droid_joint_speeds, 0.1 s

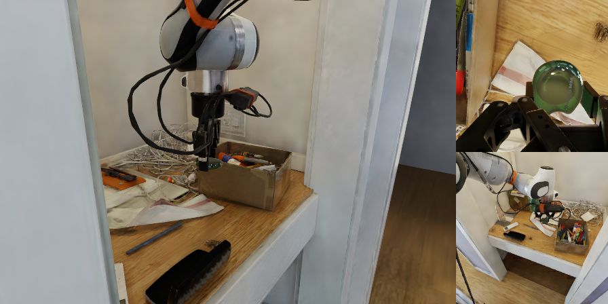R joints 18 36 -30 -96 22 127 -46, 675 -78 147, 1 3 -100, -44 90 2, 52. Camera 202 413 413, 60 -72 -33, -77 -64 0

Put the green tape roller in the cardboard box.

[-0.30, 0.19, 0.04, 0.37, 0.04, -0.17, -0.23, 0.86]
